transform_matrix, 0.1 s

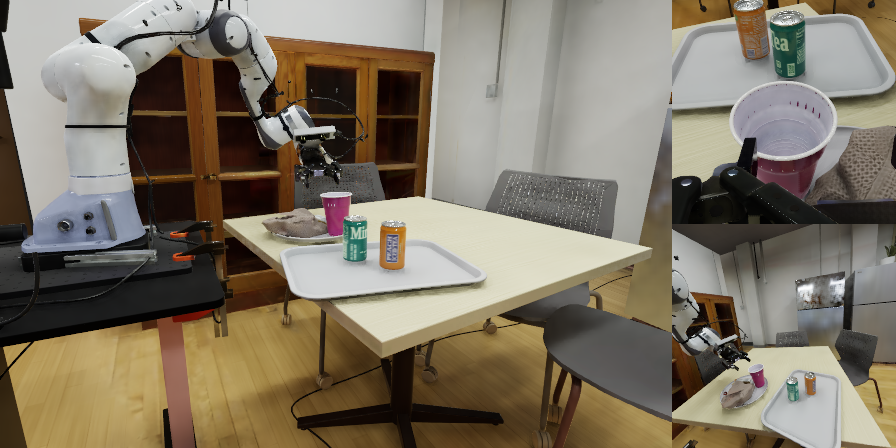R 556 113 147, -13 -89 -43, -98 18 -7, 87. Camera 118 -954 317, 40 88 -25, 91 -41 0
matrix: -0.139 -0.981 -0.133 0.556 -0.410 0.179 -0.894 0.113 0.901 -0.070 -0.427 0.147; gripper: 0.087

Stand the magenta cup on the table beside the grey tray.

matrix: -0.023 -0.997 -0.074 0.578 -0.344 0.077 -0.936 0.122 0.939 0.004 -0.345 0.101
